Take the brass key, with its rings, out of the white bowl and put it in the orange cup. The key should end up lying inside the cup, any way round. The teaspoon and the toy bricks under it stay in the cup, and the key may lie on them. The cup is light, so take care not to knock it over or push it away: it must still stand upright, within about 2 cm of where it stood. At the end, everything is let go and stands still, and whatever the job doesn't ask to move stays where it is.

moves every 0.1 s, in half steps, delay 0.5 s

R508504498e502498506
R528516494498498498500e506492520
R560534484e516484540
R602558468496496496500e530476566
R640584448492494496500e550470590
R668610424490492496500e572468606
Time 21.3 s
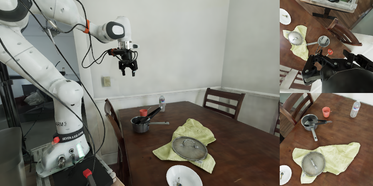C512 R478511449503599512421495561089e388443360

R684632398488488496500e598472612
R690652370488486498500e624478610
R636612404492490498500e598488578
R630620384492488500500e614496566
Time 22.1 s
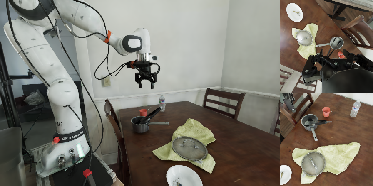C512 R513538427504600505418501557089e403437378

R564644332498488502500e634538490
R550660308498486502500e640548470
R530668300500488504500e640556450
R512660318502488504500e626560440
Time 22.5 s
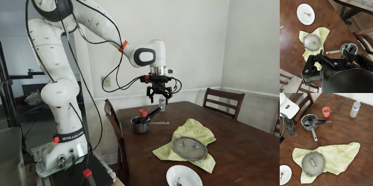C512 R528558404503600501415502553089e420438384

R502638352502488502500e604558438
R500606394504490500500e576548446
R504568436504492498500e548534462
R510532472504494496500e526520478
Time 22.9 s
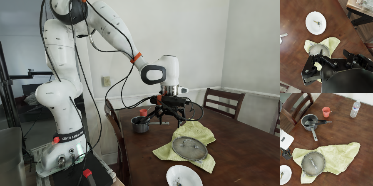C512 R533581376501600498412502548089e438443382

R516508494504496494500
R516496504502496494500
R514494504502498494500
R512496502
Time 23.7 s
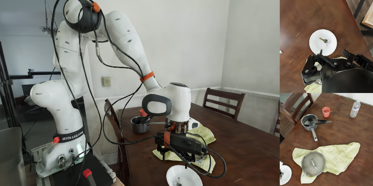C512 R531602354498600499410499544089e454452374

hold
hold
hold
hold
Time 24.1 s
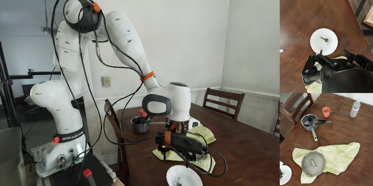C512 R532601354500600500410500544089e454452373

hold
hold
R504508490500498502460
R510516480500496502460
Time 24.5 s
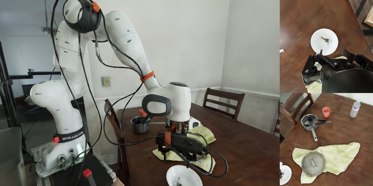C512 R533601354500600500410500543089e454452373

R514530476500496502460
R516544474500498502460
R512554482500498502460
R510556490500500500467
R510544496500500500477
R508536498500500500487
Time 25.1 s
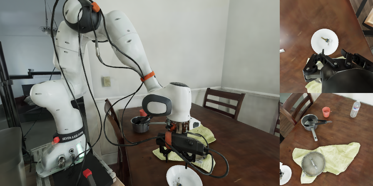C512 R533602353500600500409500542065e455453372

R508530498
R508526498
R506526498
R506526498
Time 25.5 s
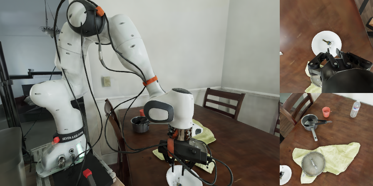C512 R534608350500600500409500542026e459456371

R506524498
R506522498
R506522498
R506518498
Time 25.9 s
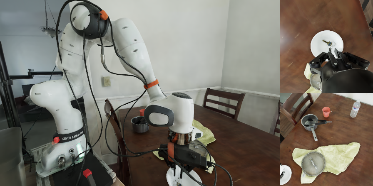C512 R534611350500600500409500542022e461458370

R506514498
R504510498
R504508500
R504508500
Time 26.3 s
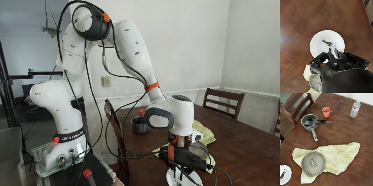C512 R534613350500600500409500542022e463460370

R502506500
hold
hold
hold
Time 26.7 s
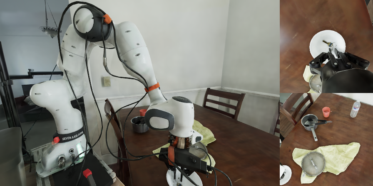C512 R534615350500600500409500542022e464460370

hold
hold
R500498500500500500478
R500498500500500500478
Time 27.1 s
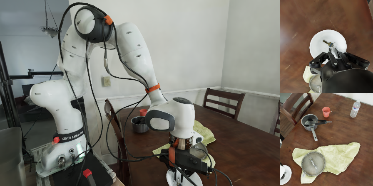C512 R535615350500600500409500542022e464461369

R500498500500500500482
R500498500500500500492
hold
hold
hold
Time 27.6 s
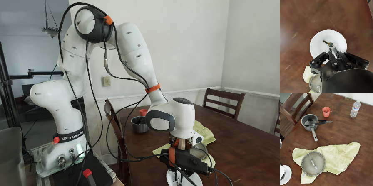C512 R535615350500600500409500542009e464461369

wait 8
R498478500
R498458502
R492426510
R484402520
R464384544
R450374566
R436372586
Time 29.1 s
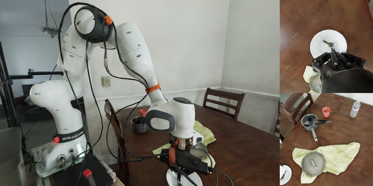C512 R536614350501600500409501542002e463460370

R430374600500502506499
R426378602498504506499
R424380600498506504499
R424382596496506504499
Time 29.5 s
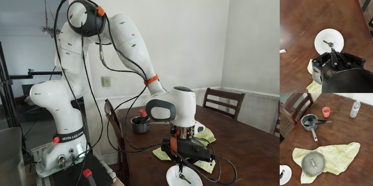C512 R536601353502600500409502541002e455453373

R424384592496506504499
R426384590496506504499
R428384590496506502499
R430386590496506502499
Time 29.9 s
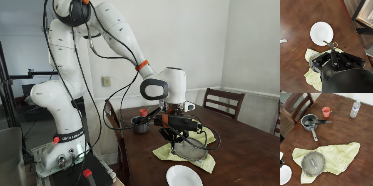C512 R530583368501600501408501540002e439444379

R430386590498506502499
R434392586498508502499
R438400580498508502499
R452432552498508502499
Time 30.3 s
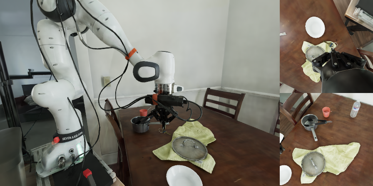C512 R523566382501600501408500539002e421438384

R466462528498508502499
R478486510500508502499
R484500502500508504499
R486504502500508504499
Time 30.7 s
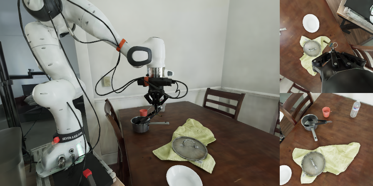C512 R516550395501600500408501539002e407437387

R488502502500508504499
R490500502500506504499
R492498502
R496496502
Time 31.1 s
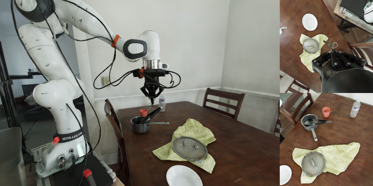C512 R513545399502600500408502539002e400437387

hold
R500496498
R502496498
hold
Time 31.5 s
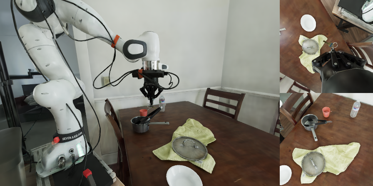C512 R512546399500600500409500541002e400437387

hold
hold
hold
R506502512500500498499e506500500
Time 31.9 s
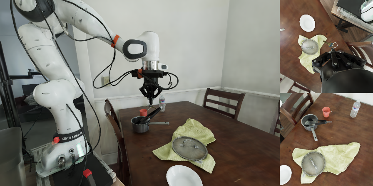C512 R511545399499600500409499542002e400437387

R522506548506502496499e520498496
R540512606516506494499e544496496
R560522672528512492499e576496498
R572536734536518492499e608500508
R570552778542526496499e634504524
R554548706530520500499e612506526
R542558718532526504499e618514546
R530566738534532506499e618526568
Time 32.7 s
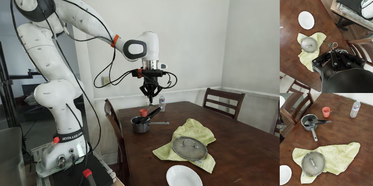C512 R513545411502600506410499543002e403437387

R508578780536540508499e618536594
R502568714524530508499e592532578
R482578712522532510499e582542596
R472586704520536510499e566550608
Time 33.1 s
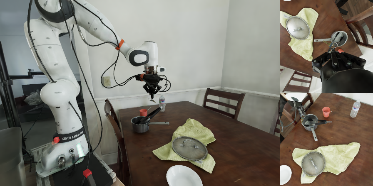C512 R518550447504597523414492551002e415438390

R458592704520540510499e554556620
R448596684514538510499e540560620
R456590644510532508499e528556606
R480570592506526504499e520544578
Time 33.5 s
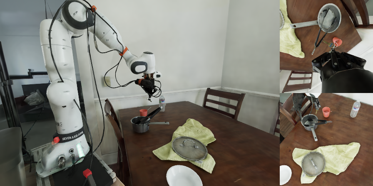C512 R515558483504593536424479561002e427441400

R506546544504518500499e514530548
R524526512502512498499
R528514498502510498499
R524512494502508498499
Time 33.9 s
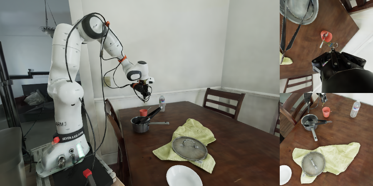C512 R503568512504590544436469570002e432447413

R516514496500506498499
R512516496
R512514498
R510512500
